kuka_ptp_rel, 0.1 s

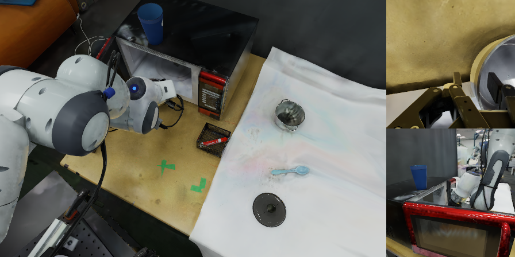R joints 16 60 2 -103 -10 192 18, 675 229 62, 45 18 -87, -15 98 13, 39. Camera 297 -242 955, 35 29 -89, 64 -77 0

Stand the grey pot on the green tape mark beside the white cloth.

PTP_REL {A1 0.09, A2 -0.08, A3 -0.10, A4 -0.14, A5 0.05, A6 0.13, A7 0.00}
GRIP(35.8)
